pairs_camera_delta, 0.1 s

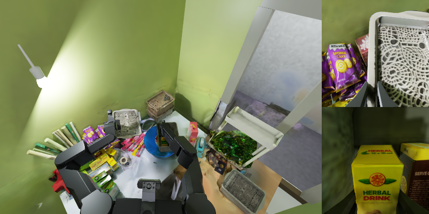R 27 252 1337, -3 61 79, 100 -5 7, 46. L -327 120 1097, -17 -2 98, 97 -16 17, 12. Camera 1290, 1 -68 -73

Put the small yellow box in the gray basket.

R: position x=+3 y=+10 z=+5 rotation rx=-1.4 ry=+0.6 rz=+0.1 grip=-45 | L: position x=+0 y=+0 z=+0 grip=-12
